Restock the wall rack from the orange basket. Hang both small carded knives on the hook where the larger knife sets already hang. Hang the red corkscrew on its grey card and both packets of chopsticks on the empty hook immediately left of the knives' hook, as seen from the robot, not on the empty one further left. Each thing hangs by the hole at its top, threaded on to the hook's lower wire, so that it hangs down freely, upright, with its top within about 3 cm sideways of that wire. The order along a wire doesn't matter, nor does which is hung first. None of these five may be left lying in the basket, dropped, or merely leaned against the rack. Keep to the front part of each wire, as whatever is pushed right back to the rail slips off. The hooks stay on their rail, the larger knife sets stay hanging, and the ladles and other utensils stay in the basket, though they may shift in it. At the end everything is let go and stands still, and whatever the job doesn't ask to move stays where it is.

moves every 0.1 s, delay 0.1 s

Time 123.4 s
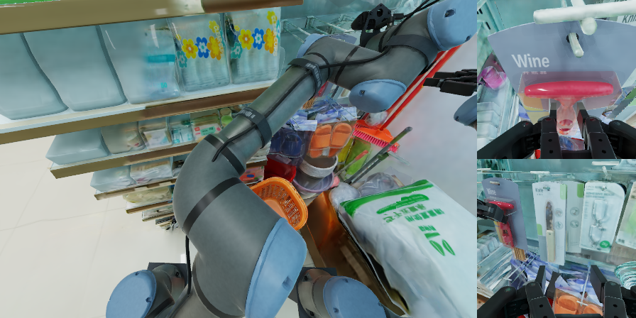C556 R641568369448534578583500555054 L575574392488565575599500516037

L500500500500500500513
hold
hold
hold
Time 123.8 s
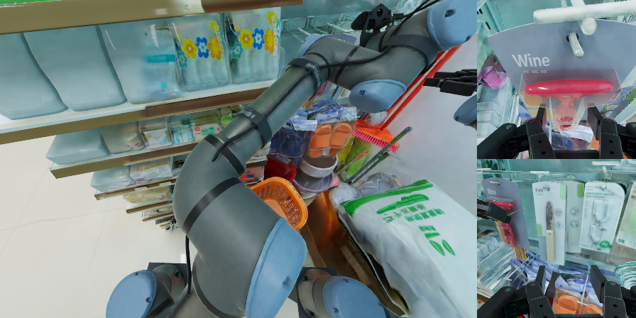C556 R641568369448534578583500555054 L575574392488565575599500516050

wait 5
L501496496
L501493491
L502489487
L501487486
L502487486
L501486486
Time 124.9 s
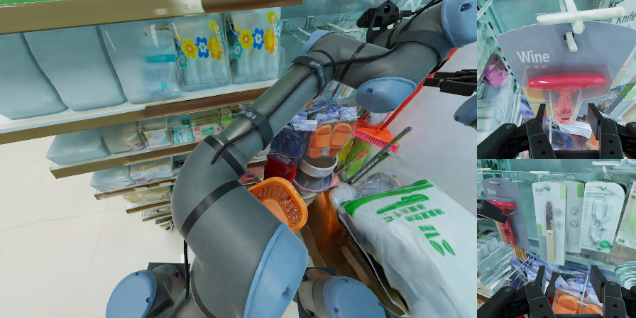C556 R641568369448534578583500555054 L576571388488565575599501516050

L502486486
L501486487
L501486487
L501486487
